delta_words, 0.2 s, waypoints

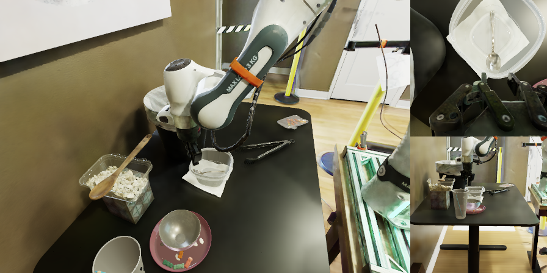R -61 503 541, 3 100 8, 41 6 -91, 41. Camera 642, -2 60 80, 100 4 0

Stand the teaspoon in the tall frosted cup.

R right 1 down 2 near 1 tipaway 0
